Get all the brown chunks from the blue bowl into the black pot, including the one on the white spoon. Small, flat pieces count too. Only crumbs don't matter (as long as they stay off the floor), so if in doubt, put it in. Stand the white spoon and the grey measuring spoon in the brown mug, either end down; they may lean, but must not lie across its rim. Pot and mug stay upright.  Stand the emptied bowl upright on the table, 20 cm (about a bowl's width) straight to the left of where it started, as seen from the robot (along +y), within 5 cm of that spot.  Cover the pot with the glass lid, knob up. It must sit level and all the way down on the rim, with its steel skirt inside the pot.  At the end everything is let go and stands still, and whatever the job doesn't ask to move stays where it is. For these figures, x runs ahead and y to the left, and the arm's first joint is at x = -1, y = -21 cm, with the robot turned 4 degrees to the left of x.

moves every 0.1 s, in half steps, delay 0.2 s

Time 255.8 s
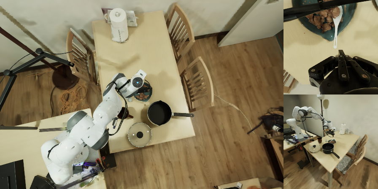C576 R489812362493592538401499483000e436693254

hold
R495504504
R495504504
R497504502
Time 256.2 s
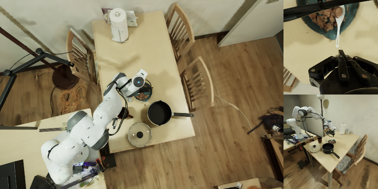C576 R491811362493593537401499483000e436693254

hold
hold
hold
hold
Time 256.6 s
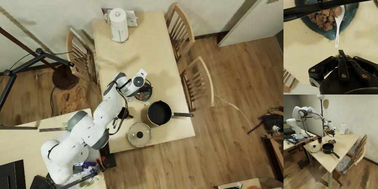C576 R490811362492593537401499483000e436694255

R500498510485500497514
R499498521471500495510
R500498523475502494507
R499496536474504492509
R503502530472504493511
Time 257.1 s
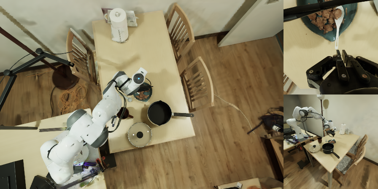C576 R490811362493595529402498481011e434695257

R509506526471504492508
R513506520481504495500
R513506520484506495510
R512506519482506496510
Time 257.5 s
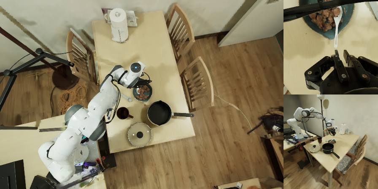C576 R488810367496599514402499481021e430699265

R513506520478506494507
R509504526478504494500
R508504527484504495500
R509506521491504494500
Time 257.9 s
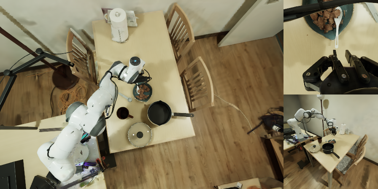C576 R489810367498600505402499481031e428704269

R511508514498504497500
R510506507
R510504503
R507502502
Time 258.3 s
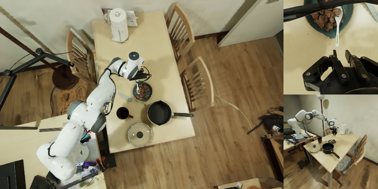C576 R489811370500600500402500481031e427710273

hold
hold
hold
hold
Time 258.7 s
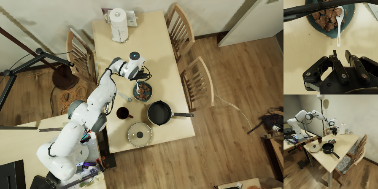C576 R490811370500600500401500483031e427711273

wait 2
R495528494
R494558489498502501500
R493568488
R497578490
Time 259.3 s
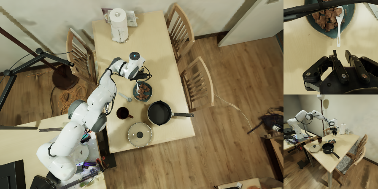C576 R490813370499600499401499483031e428712274

R501576494
R503566498
R504556502
R505534504
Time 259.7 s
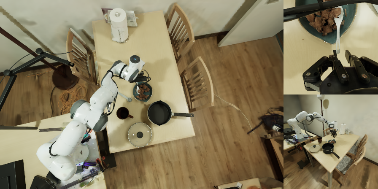C576 R489825368498600498401498484031e428717274

R506516508
R507504510504500495500
R507498510504500495500
R507498510
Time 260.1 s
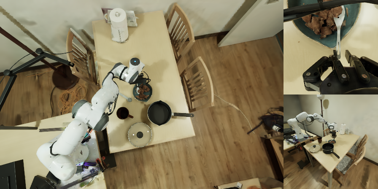C576 R488829367498600498401497484031e429719275

R508500507
R505500504
R504502502
R502502499502500499469
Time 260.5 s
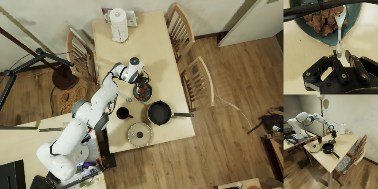C576 R489829368499600499401499484031e428719275

R499502498500500500469
R498502497500500500473
R498502497500500500482
R498500497500500500489
